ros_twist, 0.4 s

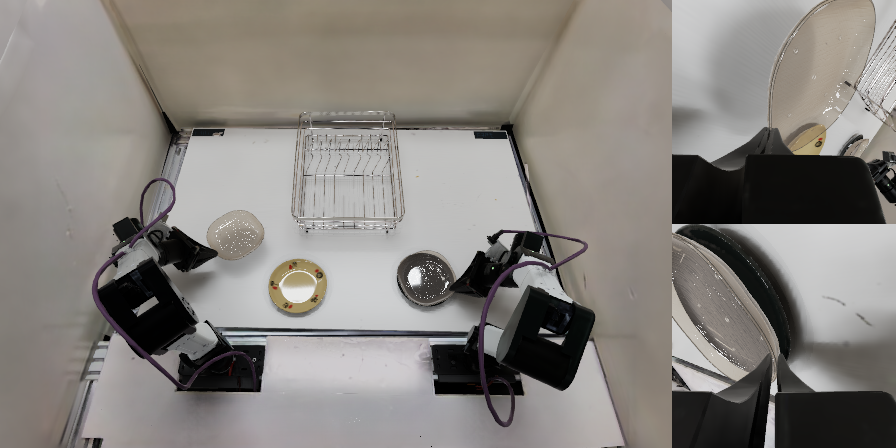R 178 -285 37, 36 45 -82, -32 -77 -56, 3. L 261 358 78, 58 -38 -71, 47 -55 68, 3. Camera -168 19 952, 51 1 -86, 0 -100 -1

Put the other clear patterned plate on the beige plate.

right_twist: {linear: {x: 0.001, y: -0.001, z: 0.001}, angular: {x: 0.00, y: 0.00, z: 0.00}}
right_gripper: {position: 0.000}
left_twist: {linear: {x: -0.001, y: -0.003, z: 0.003}, angular: {x: -0.01, y: 0.00, z: 0.00}}
left_gripper: {position: 0.000}
